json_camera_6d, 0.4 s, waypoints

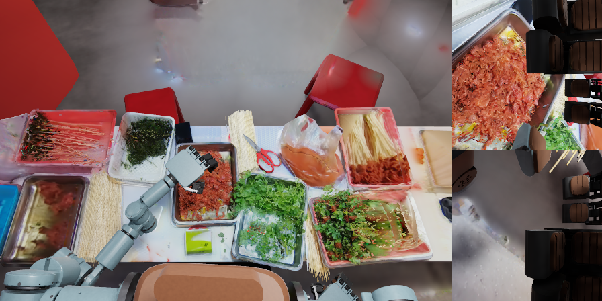R 382 496 1183, -5 31 95, -96 24 -13, 31, tips -74 -76 105, -76 -117 113, -54 -129 112, -14 -82 62, 6 -92 53. L -75 87 1165, 8 36 93, 44 -85 29, 38, tips -73 78 105, -76 125 112, -53 136 111, -12 82 61, 8 92 53. Camera 1273, 1 -45 -89
{"right": {"position": [0.382, 0.496, 1.183], "rotation": [0.264, 0.922, -0.283, -0.963, 0.236, -0.131], "gripper": 0.031, "thumb": [-0.074, -0.076, 0.105], "index": [-0.076, -0.117, 0.113], "middle": [-0.054, -0.129, 0.112], "ring": [-0.014, -0.082, 0.062], "little": [0.006, -0.092, 0.053]}, "left": {"position": [-0.075, 0.087, 1.165], "rotation": [-0.893, -0.390, 0.225, 0.444, -0.847, 0.291], "gripper": 0.038, "thumb": [-0.073, 0.078, 0.105], "index": [-0.076, 0.125, 0.112], "middle": [-0.053, 0.136, 0.111], "ring": [-0.012, 0.082, 0.061], "little": [0.008, 0.092, 0.053]}}

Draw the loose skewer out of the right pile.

{"right": {"position": [0.382, 0.492, 1.185], "rotation": [0.270, 0.920, -0.282, -0.961, 0.241, -0.134], "gripper": 0.032, "thumb": [-0.073, -0.077, 0.105], "index": [-0.076, -0.116, 0.113], "middle": [-0.054, -0.128, 0.112], "ring": [-0.014, -0.082, 0.062], "little": [0.006, -0.092, 0.053]}, "left": {"position": [-0.075, 0.087, 1.165], "rotation": [-0.893, -0.390, 0.225, 0.444, -0.847, 0.291], "gripper": 0.040, "thumb": [-0.072, 0.078, 0.105], "index": [-0.076, 0.125, 0.112], "middle": [-0.053, 0.136, 0.111], "ring": [-0.012, 0.082, 0.061], "little": [0.008, 0.092, 0.054]}}
